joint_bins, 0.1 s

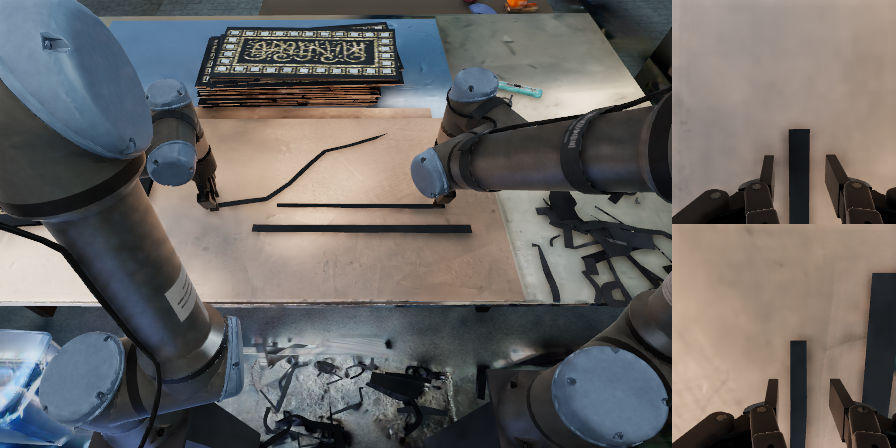R joints -58 -102 -123 -44 90 120, 467 -214 46, 0 0 -100, -100 -3 0, 36. L joints -76 -102 -129 -40 90 -89, 456 325 23, 0 0 -100, 98 21 0, 36. Camera -113 -2 762, 57 3 -82, 3 -100 -1

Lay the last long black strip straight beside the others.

129 119 142 122 128 122 104 128 128 128 128 128 128 105
